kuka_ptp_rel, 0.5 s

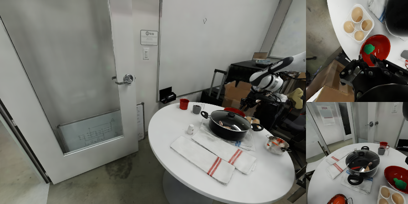R joints -36 71 -1 -68 23 138 -16, 606 -408 87, 15 19 -97, 59 77 24, 32. Camera 344 731 605, 71 -53 -47, -59 -81 3

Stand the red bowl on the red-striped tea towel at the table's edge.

PTP_REL {A1 -3.71, A2 3.12, A3 2.67, A4 1.87, A5 2.88, A6 0.69, A7 -0.70}
GRIP(32.0)
